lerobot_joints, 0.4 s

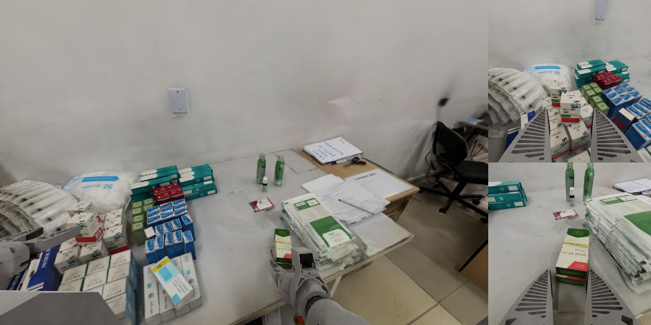R joints -122 -27 -22 -143 29 -39 -39, 138 -115 23, 79 8 -61, 9 -100 0, 67. L joints 139 12 -62 -151 -48 51 -17, 100 480 206, 85 6 -52, 7 -100 0, 79. Base. Camera -237 25 613, 86 -2 -51, -1 -100 2
{"right_j1.pos": -122.3, "right_j2.pos": -27.4, "right_j3.pos": -22.0, "right_j4.pos": -142.5, "right_j5.pos": 28.9, "right_j6.pos": -38.7, "right_j7.pos": -38.8, "right_grip.pos": 56, "left_j1.pos": 139.3, "left_j2.pos": 11.8, "left_j3.pos": -62.3, "left_j4.pos": -151.0, "left_j5.pos": -47.5, "left_j6.pos": 51.3, "left_j7.pos": -16.6, "left_grip.pos": 66, "forward.pos": 0.0, "left.pos": 0.0, "turn_left.pos": 0.0}

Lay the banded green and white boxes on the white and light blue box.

{"right_j1.pos": -121.6, "right_j2.pos": -27.0, "right_j3.pos": -22.0, "right_j4.pos": -141.9, "right_j5.pos": 28.9, "right_j6.pos": -38.8, "right_j7.pos": -38.7, "right_grip.pos": 49, "left_j1.pos": 139.2, "left_j2.pos": 11.8, "left_j3.pos": -62.3, "left_j4.pos": -151.0, "left_j5.pos": -47.5, "left_j6.pos": 51.3, "left_j7.pos": -16.6, "left_grip.pos": 67, "forward.pos": 0.0, "left.pos": 0.0, "turn_left.pos": 0.0}
